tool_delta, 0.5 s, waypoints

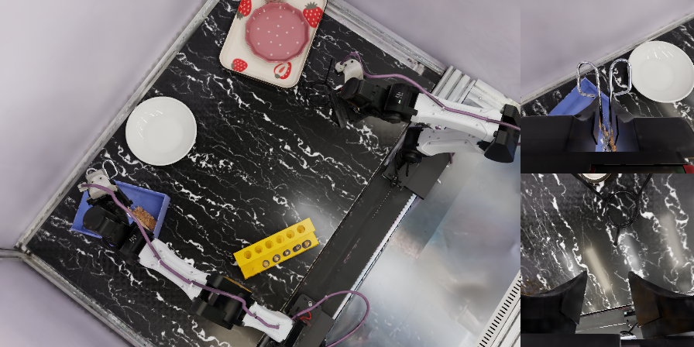R 224 1350 429, -40 83 38, 84 17 52, 63. L -399 1324 221, -39 40 83, 91 -1 42, 15. Camera 1494, 0 98 19, 100 0 0

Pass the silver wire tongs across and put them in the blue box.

R511512518490511497501 L497496511497495501485
